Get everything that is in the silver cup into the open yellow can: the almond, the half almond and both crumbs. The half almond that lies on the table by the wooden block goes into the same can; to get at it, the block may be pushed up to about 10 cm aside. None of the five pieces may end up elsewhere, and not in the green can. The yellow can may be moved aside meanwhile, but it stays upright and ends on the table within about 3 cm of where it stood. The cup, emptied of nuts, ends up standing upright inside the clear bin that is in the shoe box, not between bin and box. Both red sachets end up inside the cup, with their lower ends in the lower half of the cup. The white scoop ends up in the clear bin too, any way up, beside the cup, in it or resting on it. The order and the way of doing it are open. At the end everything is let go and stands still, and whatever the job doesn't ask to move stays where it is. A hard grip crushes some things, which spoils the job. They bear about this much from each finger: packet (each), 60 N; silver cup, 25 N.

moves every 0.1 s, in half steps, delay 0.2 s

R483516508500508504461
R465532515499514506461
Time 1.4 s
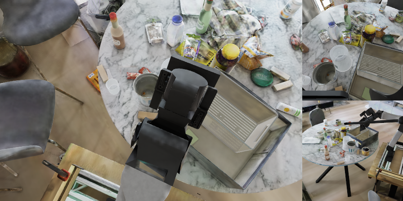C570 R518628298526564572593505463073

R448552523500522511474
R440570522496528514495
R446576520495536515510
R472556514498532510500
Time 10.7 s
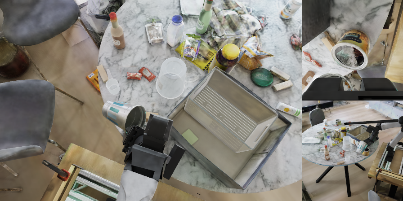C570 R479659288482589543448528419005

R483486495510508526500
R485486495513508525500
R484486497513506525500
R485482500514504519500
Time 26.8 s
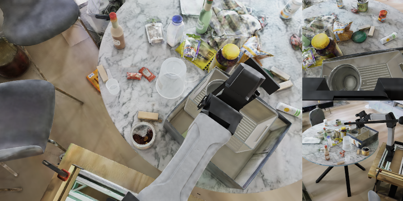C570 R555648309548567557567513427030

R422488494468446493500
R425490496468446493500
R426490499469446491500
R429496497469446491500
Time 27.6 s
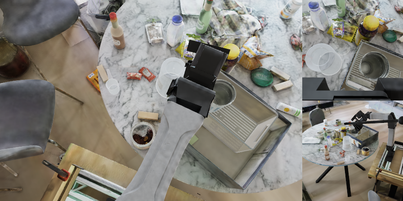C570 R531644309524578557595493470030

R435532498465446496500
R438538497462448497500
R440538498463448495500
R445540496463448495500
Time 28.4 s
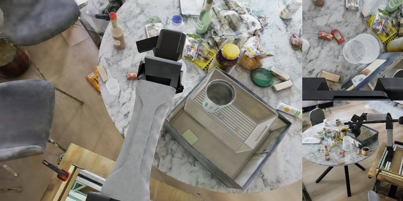C570 R512648310502591542596487524030

R470560478462448497500
R480566472461448498500
R488572467461448500500
R498578460461452500500
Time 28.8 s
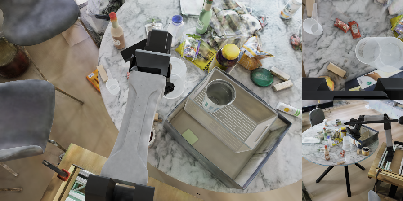C570 R507654307495596528587490548030

R501576457462458501500
R502570460467464501500
R505558467473470501500
R505550474478476501500
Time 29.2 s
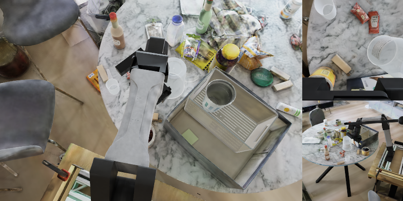C570 R507662302492599513575498566030

R507544479480482502500
R506542481482484501500
R506540481482486501500
R506540481484488502500
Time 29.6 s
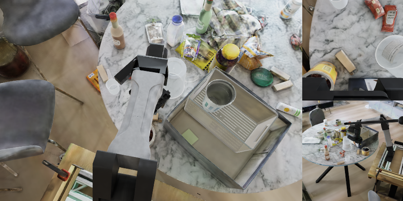C570 R508666300491599505568503573030

R507538483484490502500
R506536485487490501500
R507532490487492501500
R506526492488494502500
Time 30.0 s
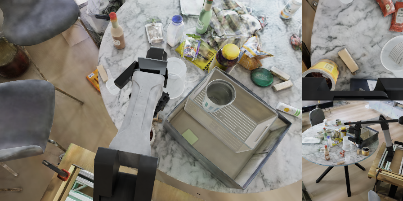C570 R508668298490599501564506576030

R507522494491496500500
R507520494491498500500
R507520494491498500500
R506518496491498500500
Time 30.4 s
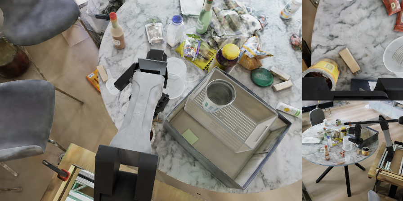C570 R508670297490599499563507578030

R504510495
hold
R500494500
R500494500
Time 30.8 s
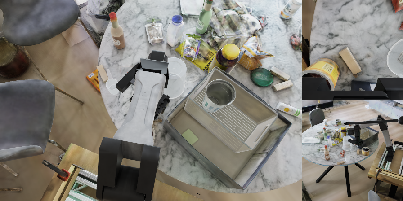C570 R508673296489599495562511578030

R501494503
R500494504
R500494504
R500496504
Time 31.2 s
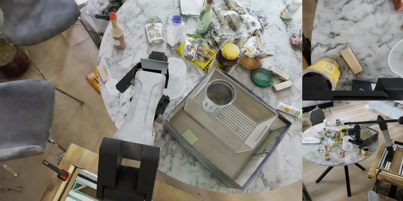C570 R508672296489599494562511578030

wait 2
R506520502
R512540503
R514558502
R512570497
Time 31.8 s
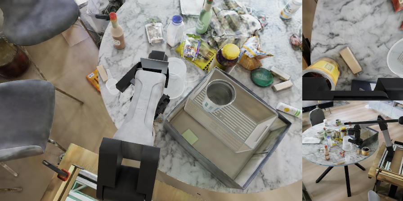C570 R509672296489599495562510578030

R507562499
R504552502
R503542503503500499500
R504540502
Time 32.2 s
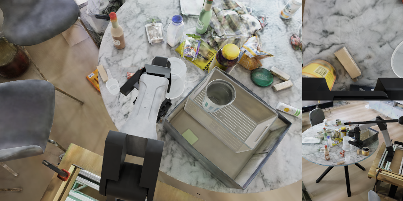C570 R510679296489599495562511578030

R503536497
R503534497
R502536494
R501538492
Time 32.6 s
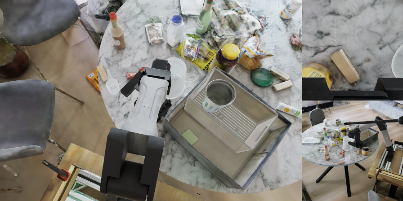C570 R511683297489599497562509578030

R501536492
R501532492
R501526494
R501522494
